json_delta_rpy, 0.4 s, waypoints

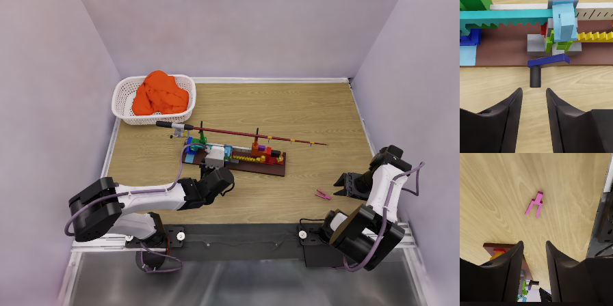R 137 -345 97, 10 7 -99, -97 21 -9, 28. L 220 92 85, 86 -14 -50, -17 -99 0, 31. Camera -183 49 938, 49 -1 -87, -1 -100 1

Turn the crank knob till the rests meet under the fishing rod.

{"right": {"position": {"x": -8.4, "y": -12.3, "z": -44.3}, "rotation": {"roll": 4.2, "pitch": 2.7, "yaw": -16.7}, "grip": 0.33}, "left": {"position": {"x": 0.2, "y": -0.4, "z": 0.6}, "grip": 0.37}}
